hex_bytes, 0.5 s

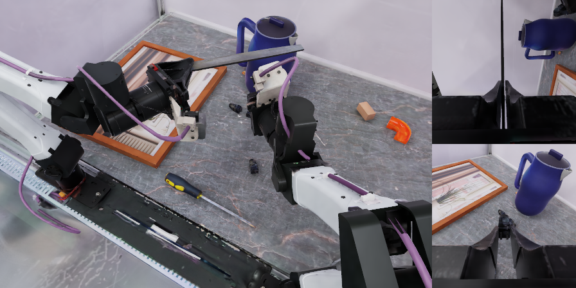R 89 523 530, -28 9 96, 95 -15 29, 19. L -50 413 520, 81 -1 59, 2 100 0, 5. Camera 716, 0 78 62, 100 0 0

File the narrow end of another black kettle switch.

8FB85887076E9B08B7FFF7F87FD7FC800800800FFF
